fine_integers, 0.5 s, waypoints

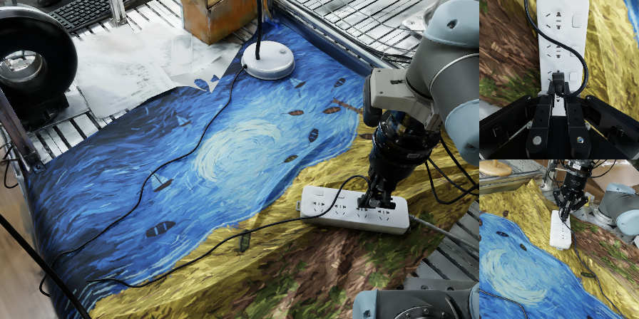R 265 -71 71, 1 0 -100, 67 -75 1, 14. Camera 127 395 726, 45 -41 -80, -65 -76 2
26499,-7116,7104,29311,11159,76,1447

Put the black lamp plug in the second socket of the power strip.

26458,-7040,6582,29306,11153,69,12
